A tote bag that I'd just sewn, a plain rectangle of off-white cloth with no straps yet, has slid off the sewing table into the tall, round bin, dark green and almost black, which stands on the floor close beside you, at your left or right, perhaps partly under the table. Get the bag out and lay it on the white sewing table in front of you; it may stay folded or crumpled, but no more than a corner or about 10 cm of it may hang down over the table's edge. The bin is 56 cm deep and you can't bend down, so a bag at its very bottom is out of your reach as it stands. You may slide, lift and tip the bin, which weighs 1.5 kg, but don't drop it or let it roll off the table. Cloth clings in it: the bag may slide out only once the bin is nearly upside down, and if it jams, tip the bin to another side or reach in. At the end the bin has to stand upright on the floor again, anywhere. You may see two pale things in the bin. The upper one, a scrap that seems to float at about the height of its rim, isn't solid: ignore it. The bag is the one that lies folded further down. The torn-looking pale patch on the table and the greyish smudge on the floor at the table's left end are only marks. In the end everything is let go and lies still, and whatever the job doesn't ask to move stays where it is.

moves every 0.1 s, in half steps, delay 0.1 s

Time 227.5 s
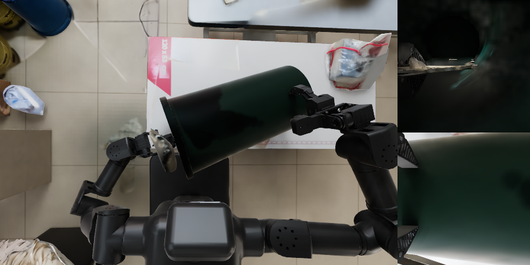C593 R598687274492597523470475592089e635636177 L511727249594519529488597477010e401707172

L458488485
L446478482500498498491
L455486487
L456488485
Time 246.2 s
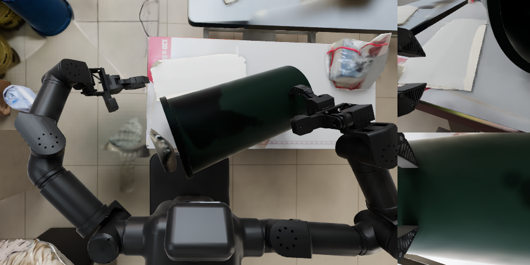C593 R598687274492597523470475592089e635636177 L450733307576560523442580482044e398647236

L456420481503500494509
L465410478504500490511
L474406472504500488507
L479404468506500487508
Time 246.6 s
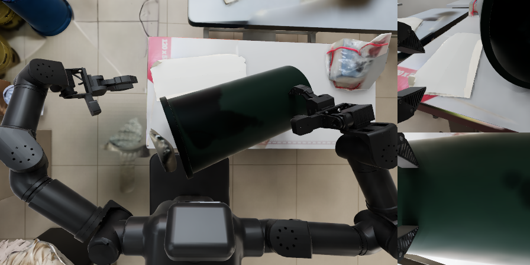C593 R598687274492597523470475592089e635636177 L442716302579556524447583483056e390640229

L483404467506502485506
L488422474504502488506
L491438482503500492500
L496468489
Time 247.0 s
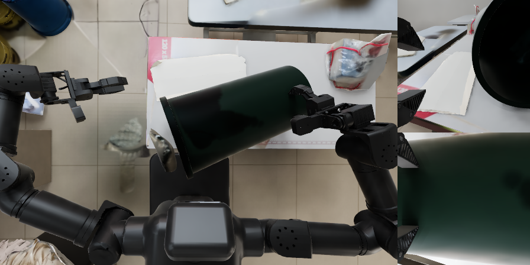C593 R598687274492597523470475592089e635636177 L439699297584548526454588486063e383636221

L499492496
L501504496
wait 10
L498498500e498500498
L490494496500496500500e492500487
L479490495500492500500e480500471
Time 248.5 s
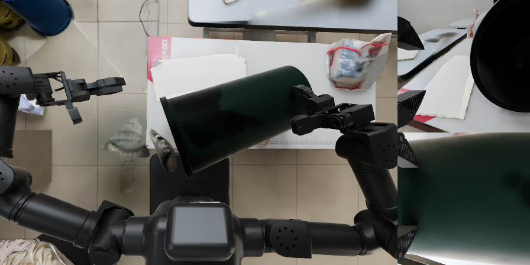C593 R598687274492597523470475592089e635636177 L438696296584547526455588486064e381635218

L469484491502488500500e473500455
L468478487502484498500e467504440
L469476479501484496500e462512429
L476476470499484494500e463524423
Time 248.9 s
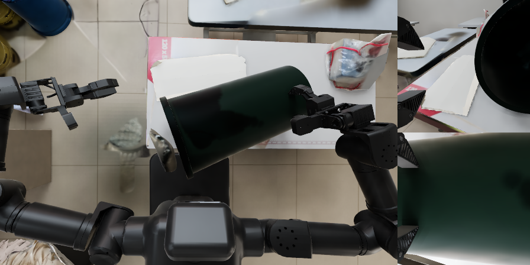C593 R598687274492597523470475592089e635636177 L431694293581547534457588482064e376636208

L489474466497484491500e466536418
L506472460496486485500e472550417
L525468457495490481500e482562422
L542466450493496479500e490574432
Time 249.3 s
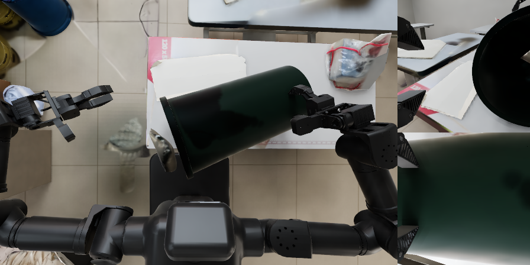C593 R598687274492597523470475592089e635636177 L430689286580542542466590474064e370645193

L561462445494502477500e499584441
L582454442494508473500e511598455
L593444438496516473500e519598471
L591440435500520476500e526592486
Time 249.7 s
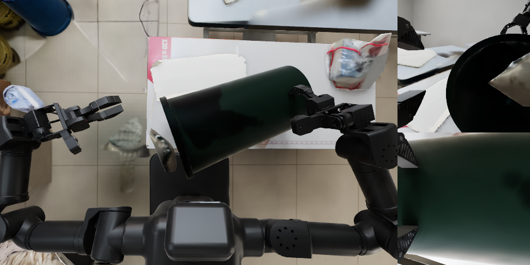C593 R598687274492597523470475592089e635636177 L442683274587531538481593468064e370662182

L589438433501524478500e531586497
L583438434503526480500e533576507
L573442436504526484500e534564515
L557452444506522489500e530552515
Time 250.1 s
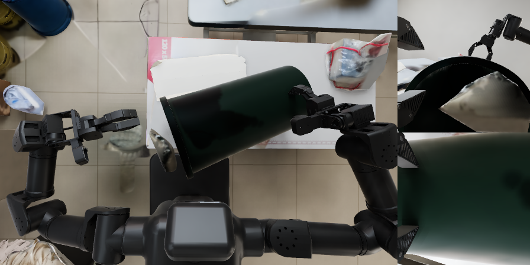C593 R598687274492597523470475592089e635636177 L459671261596517522490595470064e376678181

L541464458505518491500e522536514
L524478473503512494500e515520510
L510490489e505508505
L502496498
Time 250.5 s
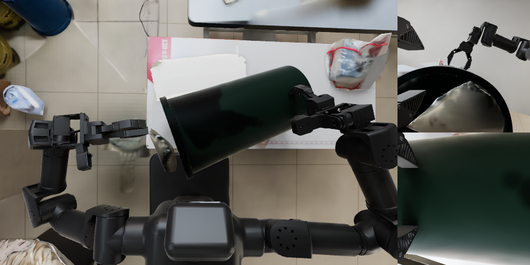C593 R598687274492597523470475592089e635636177 L466665253599512512492596473064e380686183

hold
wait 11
L526504502498496500500
L554508502496492497500
L571508497495494495500
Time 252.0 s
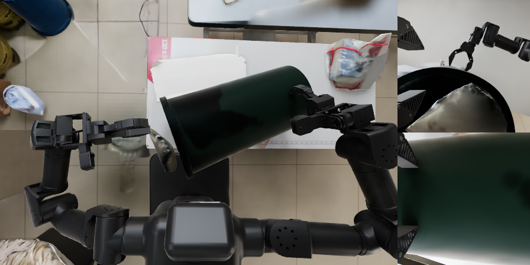C593 R598687274492597523470475592089e635636177 L470666254598512515493596473064e381687183

L573510497495496495500
L551506498
L550502502500498500500
L559504509502494500500
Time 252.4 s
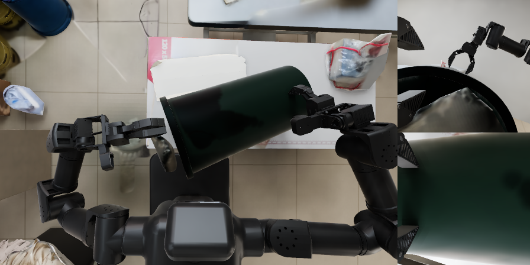C593 R598687274492597523470475592089e635636177 L482668255598510518496595470064e385692183

L568504505504496501500
L564504506
L538498502
L532500503502498500500
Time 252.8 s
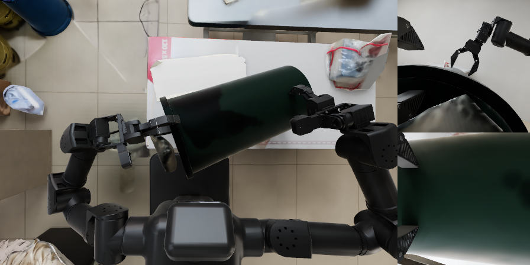C593 R598687274492597523470475592089e635636177 L494669257597511521496596471064e389695187

L535502508
L538500502502500500500
L526498502
L520498501504500501500
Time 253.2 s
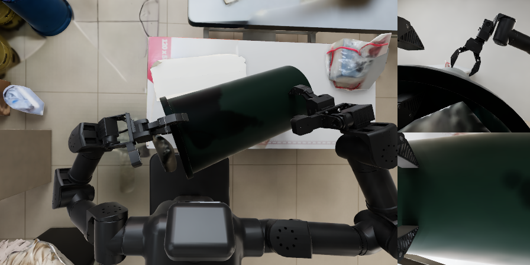C593 R598687274492597523470475592089e635636177 L500670259597511523496596471064e391698190

L518500503
L518500501502498500500
L516500502
L514498500
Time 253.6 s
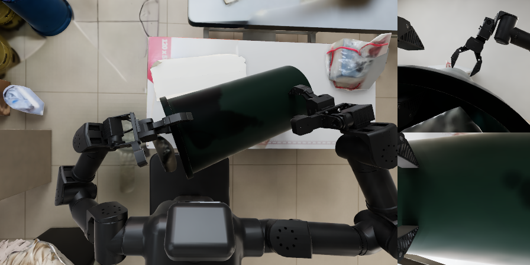C593 R598687274492597523470475592089e635636177 L503670260596511524495596473064e393699192

L514500500
L514500500
L510500500
L504498501502500502460
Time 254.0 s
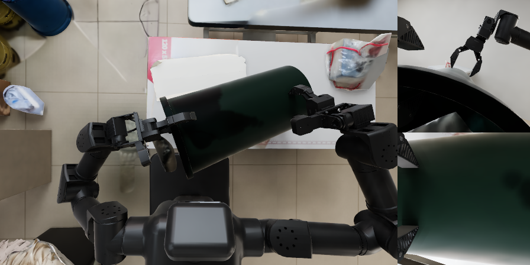C593 R598687274492597523470475592089e635636177 L506670260596511524495596473064e395700193

L500498500502500502460
L500498498502500500460
L500500498500500500463
L500494498500500498474
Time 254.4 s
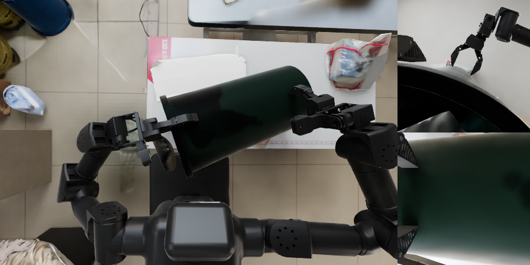C593 R598687274492597523470475592089e635636177 L506671260596513524494596473025e395699194

R498504498 L500492498500500498479
L500492498500500498479
L500492498500500498479
L500492498
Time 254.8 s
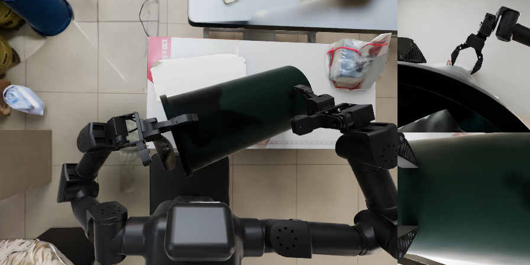C593 R598687274492597524470475592089e635636177 L506671260596513524494596472022e395699194

L500492498
L500494498
R498504498 L500494498
L500494500
L500494500
R498504498 L500496500
R498504498 L500496500
R498504498
R498504498
R498504498
R498504498
R498504498
R498504498500500500520
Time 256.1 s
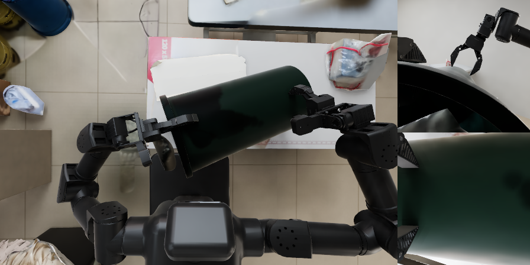C593 R598687274492597524470475592089e635636177 L506671260596513524494596472023e395699193

R498504498500500500520
R500502498500500500516
R502494502502500500507 L500504502
R502494502 L500504502
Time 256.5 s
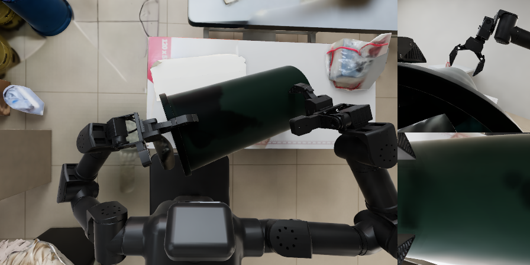C593 R598689274492597522470476592108e635636177 L506670260596512524495596473024e395699193

R501496504 L500504502
R502496502 L500504502
L500504502
R505474505502500500500
R509448507506500503500
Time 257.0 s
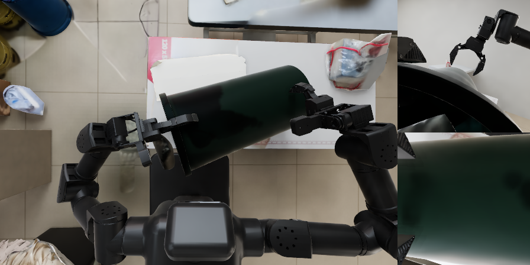C593 R598687274492597523470476592108e635636177 L506670260596512524495596473024e395699194

R512430514510500504500
R518428513510500502500
R515446510508500501500
R520450513510500504500 L501490506504504503490
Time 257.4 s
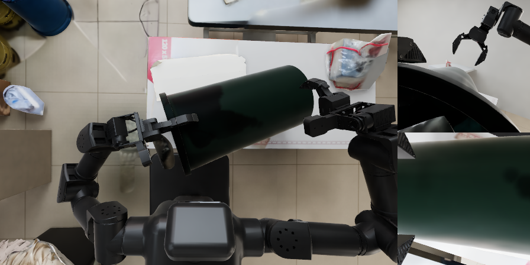C593 R601675276491596528470471591108e635635176 L506670260596512524494596473023e395699194

R532446517511500506500 L500480512505506505490
R536450518512502504500 L500478514505506505490
R544458519514502504500 L500476514505506505490
R551462522516500504500 L500474512507508507490
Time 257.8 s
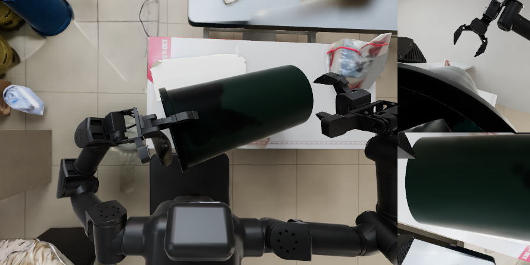C593 R607666279488593535471463588108e635634175 L506668262597515521490596475023e395698200

R557464523516502504500 L500474512507506507490
R555466525515502506500 L502472514507506507490
R559466525515500506500 L501472516505508507490
R559468523513502506500 L500472516507508507490
